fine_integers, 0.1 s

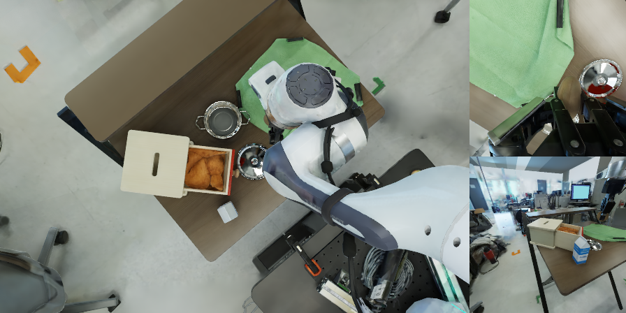R 632 5 127, 5 1 -100, -71 70 -2, 25. Camera 564 174 1003, 6 -5 -100, -61 -80 0
63156,548,12724,-11944,28513,-92,2470

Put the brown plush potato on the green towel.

63451,-3082,11938,-12033,28700,210,27
